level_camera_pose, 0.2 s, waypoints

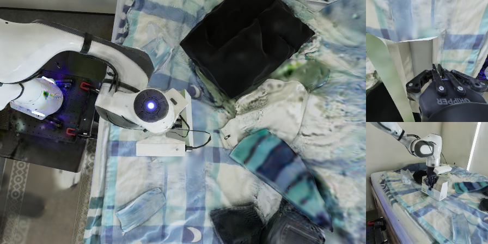R -68 821 107, -1 100 0, -100 -1 2, 13. Camera 969, 0 99 15, 100 0 0
R483705277499600500400499502013

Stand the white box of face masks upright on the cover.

R482705276500600500400500502020
